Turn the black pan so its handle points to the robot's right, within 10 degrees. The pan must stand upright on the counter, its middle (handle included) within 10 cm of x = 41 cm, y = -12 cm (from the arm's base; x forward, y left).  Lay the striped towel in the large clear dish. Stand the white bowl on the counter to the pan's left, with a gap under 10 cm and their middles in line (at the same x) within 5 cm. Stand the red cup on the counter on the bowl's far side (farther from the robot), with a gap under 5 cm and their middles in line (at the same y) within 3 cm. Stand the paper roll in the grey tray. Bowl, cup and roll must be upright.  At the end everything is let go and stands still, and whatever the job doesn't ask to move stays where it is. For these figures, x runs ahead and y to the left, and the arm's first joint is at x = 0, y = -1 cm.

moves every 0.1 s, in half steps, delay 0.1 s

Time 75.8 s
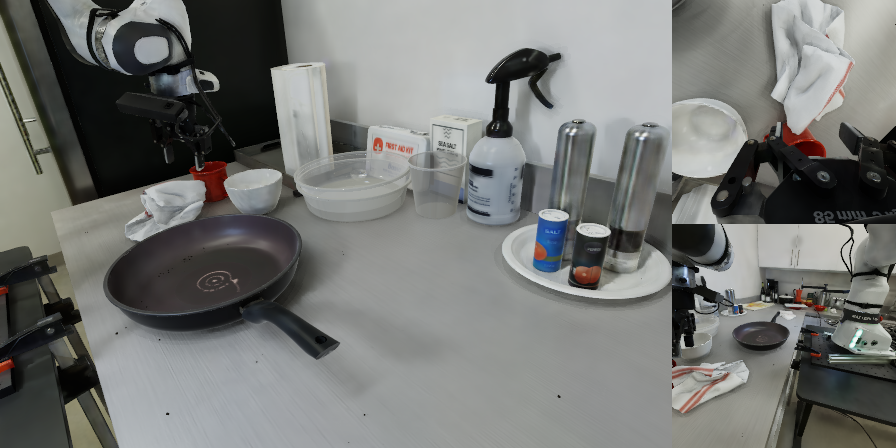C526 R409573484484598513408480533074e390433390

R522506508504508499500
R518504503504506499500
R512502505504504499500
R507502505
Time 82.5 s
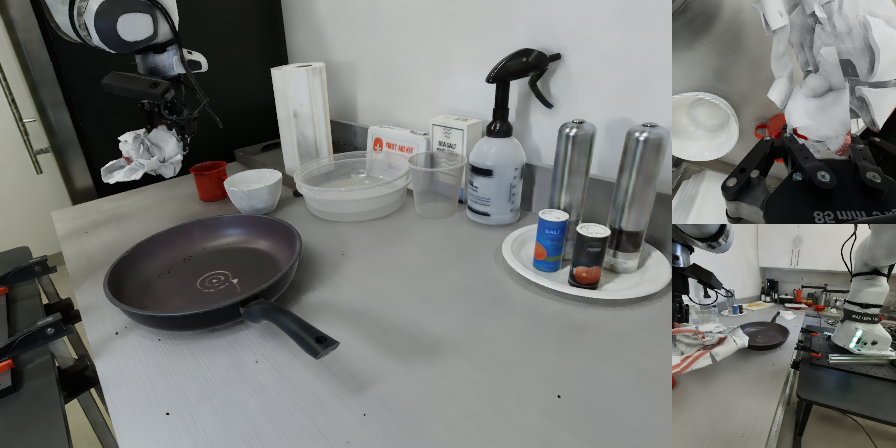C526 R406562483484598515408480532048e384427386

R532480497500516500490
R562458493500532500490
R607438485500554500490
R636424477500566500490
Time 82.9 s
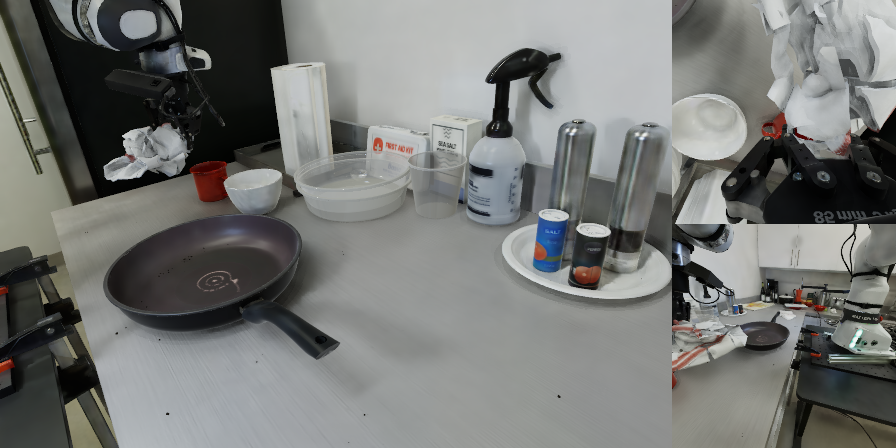C526 R413559483487598517412481543048e385427384

R654432470500574503490
R658446469501578504490
R659468470502580506490
R659486476502580506490
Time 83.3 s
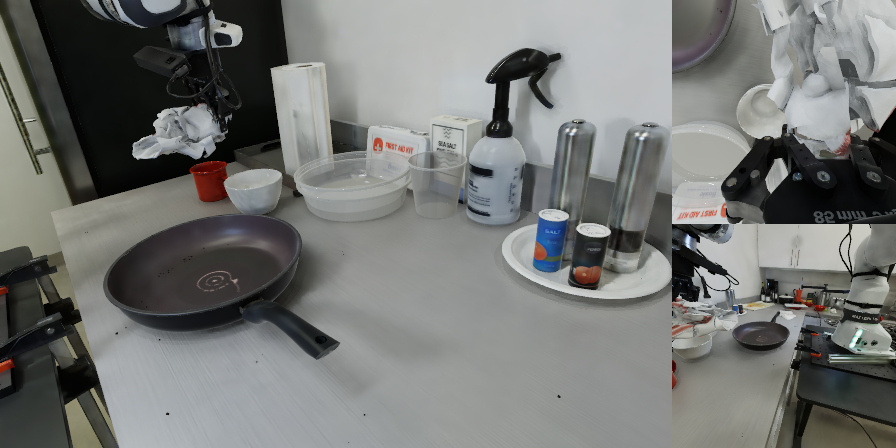C526 R439551477497598520434482573048e386425381

R660498480504580507490
R662508486504580507490
R664512489504580507490
R667514493504580507490
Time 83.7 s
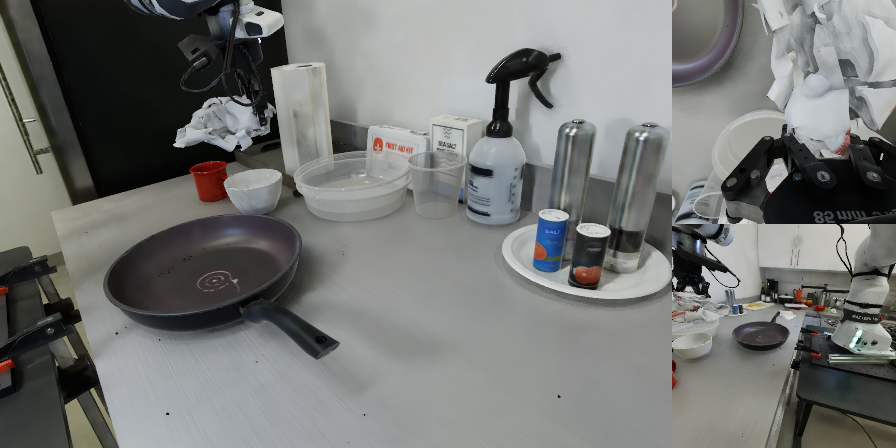C526 R465549471505598521469481593048e391429382

R670514496504580507490
R671514497502580506490
R672514499502580506490
R673516500502580506490
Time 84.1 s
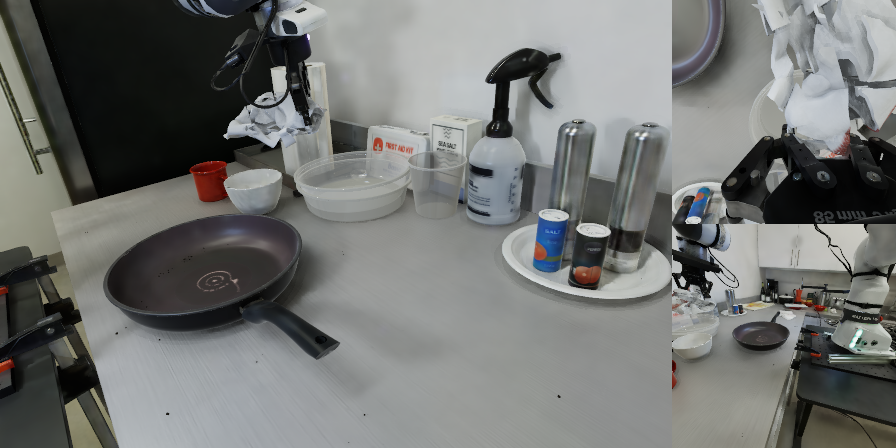C526 R491549465513598518510481598048e398438386

R664540505504572505490
R657564509504566505490
R608608518504544505490
R566642526504524505490
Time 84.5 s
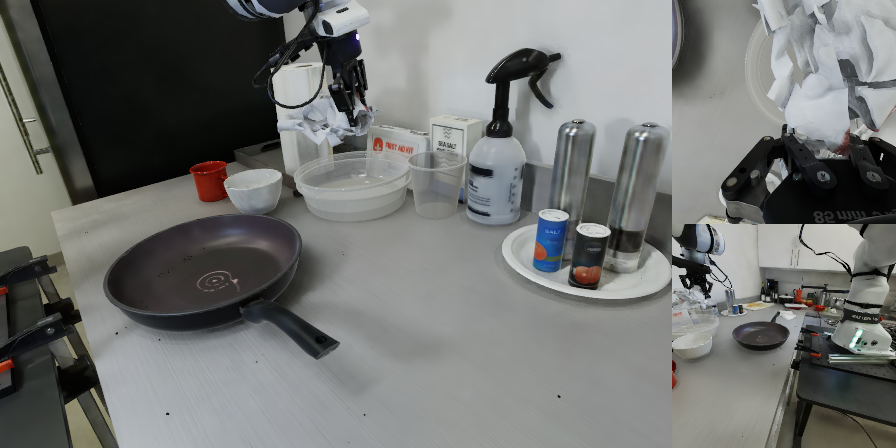C526 R514554461518598512543481589048e406451391

R530640530505510503490
R514620530505504503490
R513590528508502501490
R510572525508502501490
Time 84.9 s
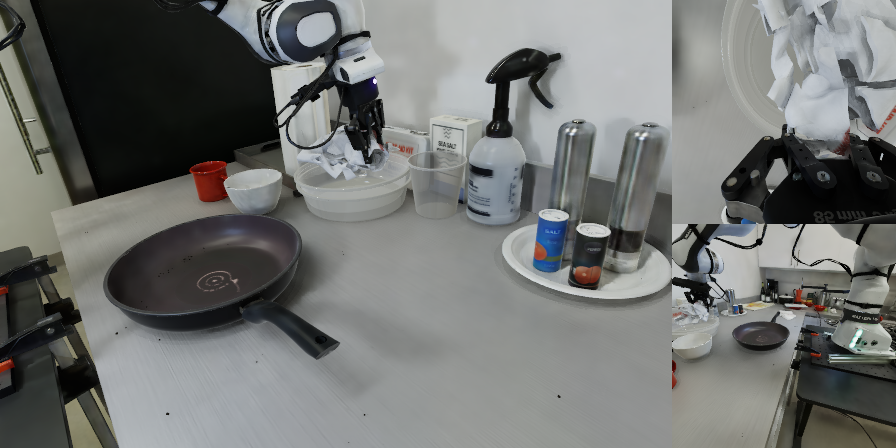C526 R517573462517598510546483587048e411466395

R511544522508502501490
R509526521508502501490
R508514519508502501530
R505508519508502501530
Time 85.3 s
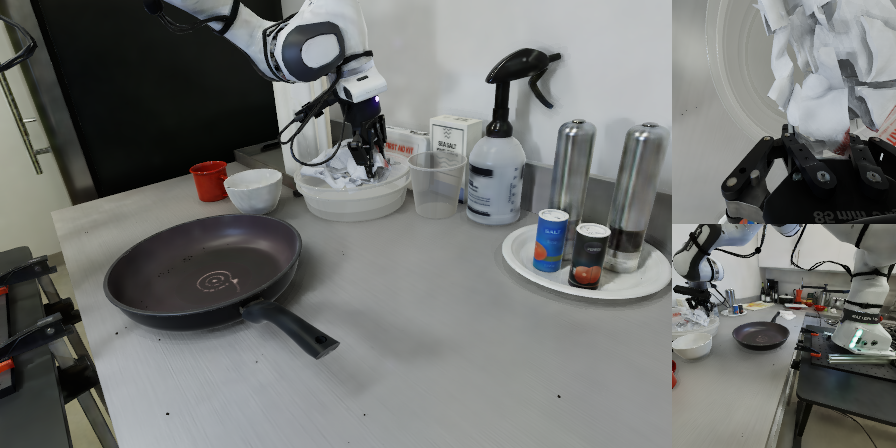C526 R518578463517598510546483587048e413471396

R502508519508502501530
R501508514506502501522
R500508510504500499512
R499508506
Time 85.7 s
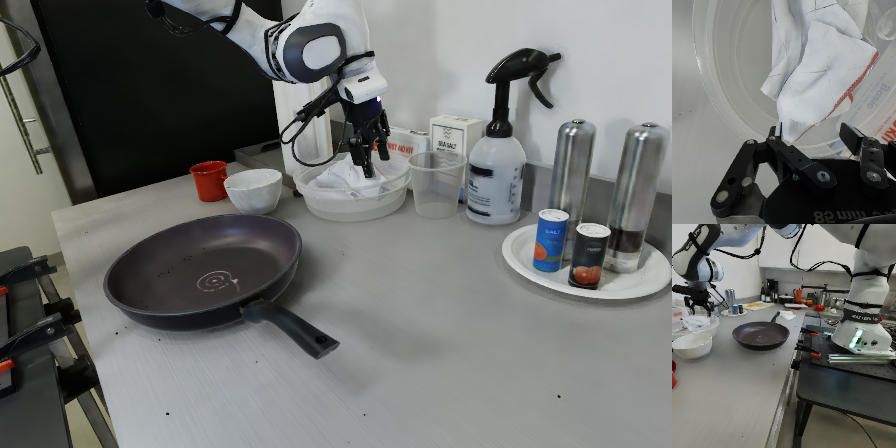C526 R518578464517598513548481586078e413472396

R497504503
hold
R496498501
R497498500
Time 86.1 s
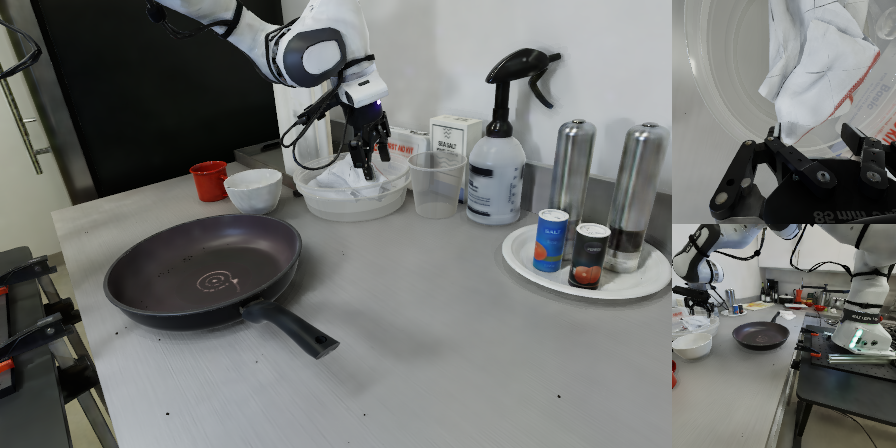C526 R518579465518597513547480586078e413473396

R497498500
R497498500
R497498500
R497498500
R496498498
